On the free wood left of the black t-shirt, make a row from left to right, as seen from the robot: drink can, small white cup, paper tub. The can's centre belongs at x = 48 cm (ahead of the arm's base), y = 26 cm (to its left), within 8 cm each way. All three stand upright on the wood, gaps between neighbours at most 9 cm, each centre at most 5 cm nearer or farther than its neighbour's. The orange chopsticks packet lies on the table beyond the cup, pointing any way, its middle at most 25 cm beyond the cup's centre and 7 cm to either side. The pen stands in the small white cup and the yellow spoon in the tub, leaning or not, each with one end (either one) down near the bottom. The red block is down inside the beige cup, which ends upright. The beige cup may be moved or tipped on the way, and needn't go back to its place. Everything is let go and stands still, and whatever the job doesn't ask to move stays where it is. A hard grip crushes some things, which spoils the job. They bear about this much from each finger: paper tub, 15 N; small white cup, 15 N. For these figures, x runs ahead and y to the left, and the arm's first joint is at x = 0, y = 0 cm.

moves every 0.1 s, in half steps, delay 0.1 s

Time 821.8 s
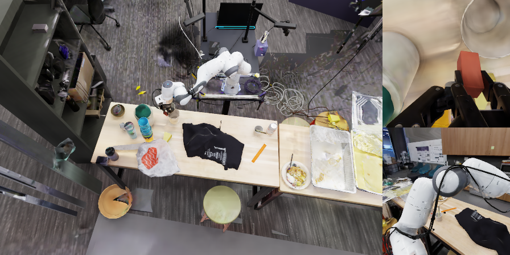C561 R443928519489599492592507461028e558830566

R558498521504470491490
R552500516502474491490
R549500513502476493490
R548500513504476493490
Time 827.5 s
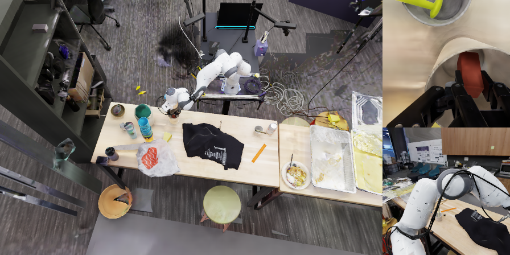C561 R456953526500600499599500489028e556833564

R500498500502500499507
R500472500502500499507
R500446500
R502422508502500501500
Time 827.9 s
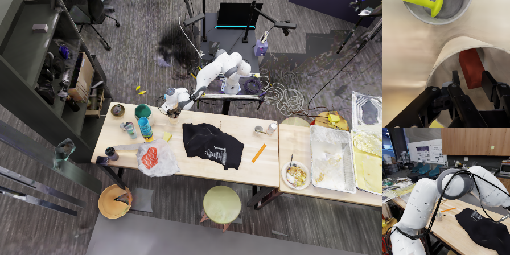C561 R456952526499600499599500489034e556832564

R509404518
R524408541504500505500
R534420561505502509500
R548444582506502513500
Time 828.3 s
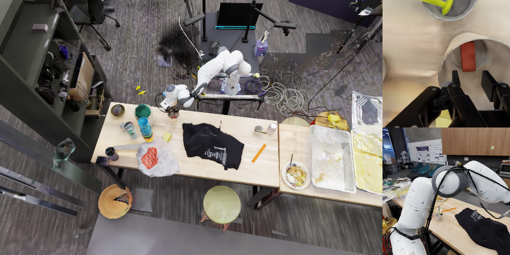C561 R453942527496600499599504491034e558829568

R555464590503502518500
R562476593502502520500
R566482591500502521500
R565490588498500521500
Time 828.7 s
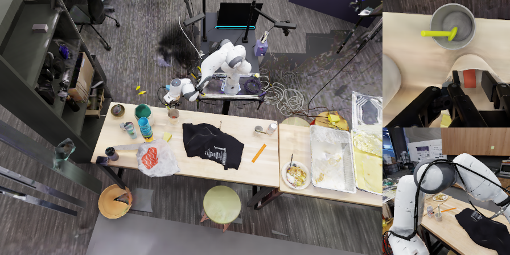C561 R455936540484599503598516491034e564821578

R560500580496498522500
R547524555495498520500
R535540527494500516500
R521546509495500512500
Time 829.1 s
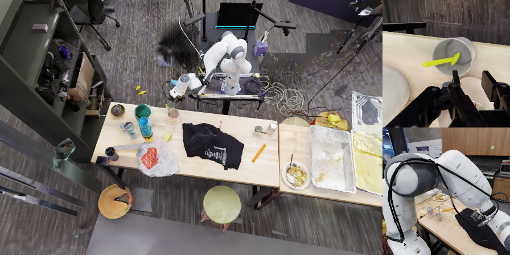C561 R459937552472596504596529493034e567815591

R511536501498500509500
R501532502
R496530501
R496530501
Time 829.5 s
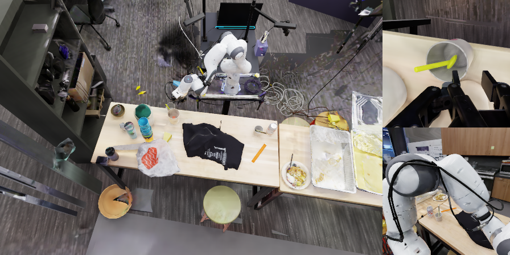C561 R461942552467595502594533493034e567816590

R495528504
R493526504
R493524504
R492522502
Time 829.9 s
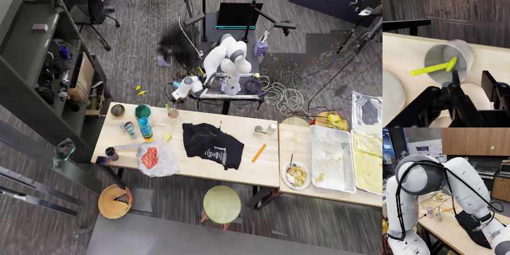C561 R460946552467594502594533492034e566817585

R492520502
R492514502
R494508500
R494502500
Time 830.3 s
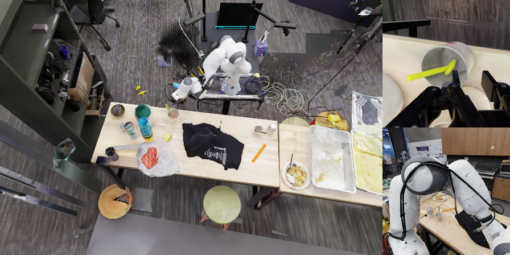C561 R460948553467594502594533492034e565818583

R495500497
R496500499
R496500499
hold
hold
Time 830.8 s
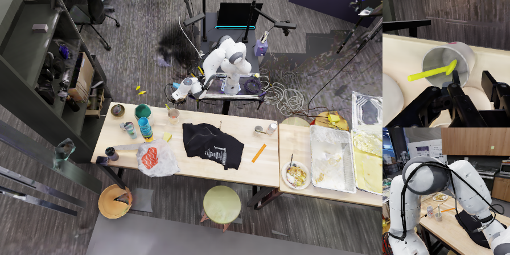C561 R459948553467594502594533492034e565818583

hold
hold
hold
hold
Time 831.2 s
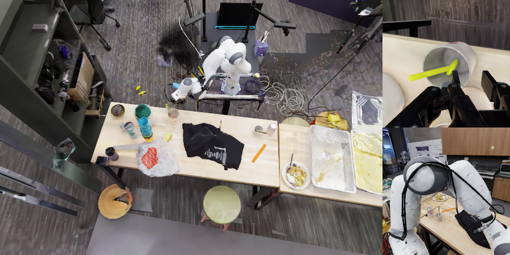C561 R459949552467594503594533492034e564819582

hold
R498518499500500500495
R493532498500500500495
R491538498
R485538500
R484534501
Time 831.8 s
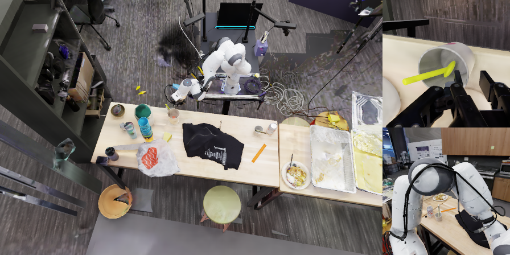C561 R459953552468595502594532492029e562821579

R484528501
R485522500
R487518499
R487516499
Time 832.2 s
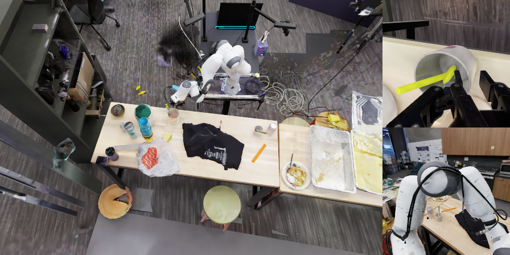C561 R457957552468595503594532492029e560823576

R487516499
R489512499
R491508498
R493502498
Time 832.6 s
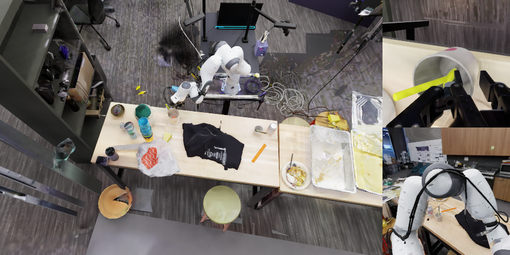C561 R456960553468595503594532492029e558824575

R495500497
R495498497
R495498497
hold
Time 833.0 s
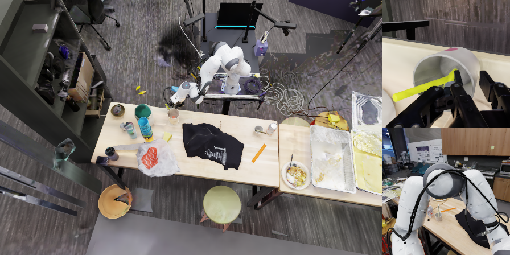C561 R456960552467595503594533492029e558825575

hold
hold
hold
hold
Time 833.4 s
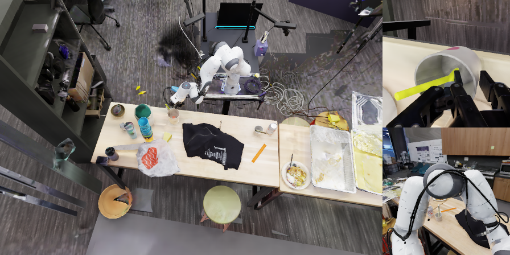C561 R456960552467594503594533492029e558825574

R500500500500500500478
R500500500500500500478
R500500500500500500482
R500500500500500500491
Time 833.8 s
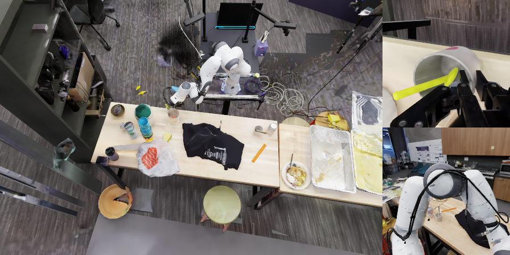C561 R456960552467594503594533493012e558825574

hold
R498500501
R494500502
R492500502
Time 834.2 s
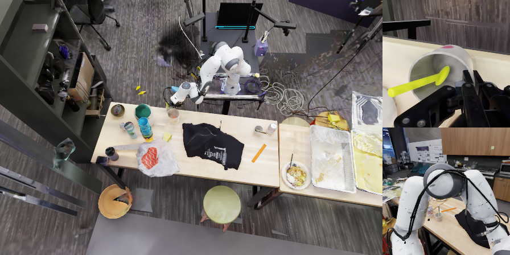C561 R455960552467594503594533492007e558825574

R490494501
R488490501
R490476501
R492464502
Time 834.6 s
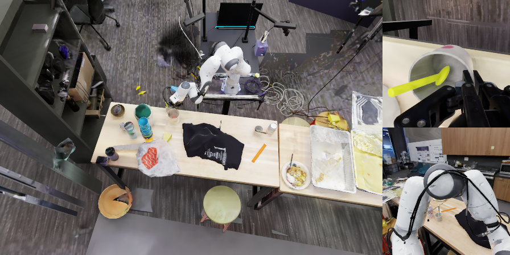C561 R454959552466594502594534492007e557825575

R497446505
R504430507
R514412506
R523400506
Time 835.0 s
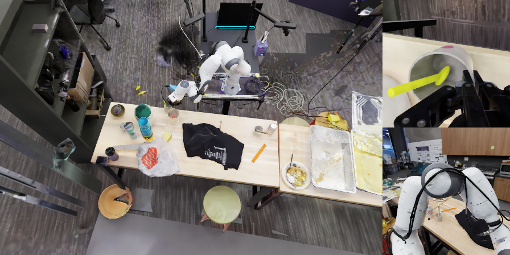C561 R450952552464593503593536494007e560823577

R531392506498502494500
R535390507498504492500
R535422507498504492500
R534454509498506492500
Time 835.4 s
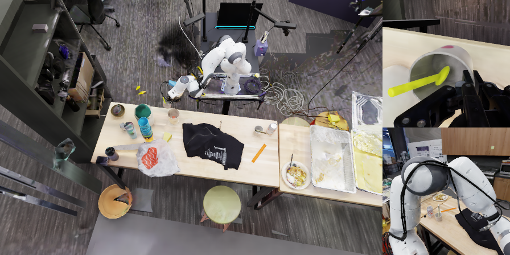C561 R450939552464593503593536495007e564818584

R530480510498504494500
R528496511500504494500
R526502509502504493500
R526502509503504495500
